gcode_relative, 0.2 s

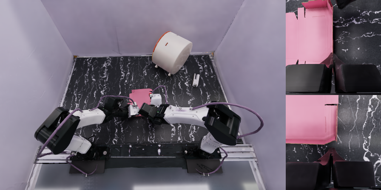R 203 -54 38, 57 0 -82, 6 -100 4, 0. L 212 70 30, 12 -81 -57, -99 -5 -14, 1. Camera -127 16 856, 51 0 -86, -1 -100 0

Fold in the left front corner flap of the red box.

T1 G91 G1 X-0.4 Y0.1 Z-0.1
T2 G91 G1 X0.0 Y0.0 Z0.0 A0.0 B0.0 C0.0 S0.0
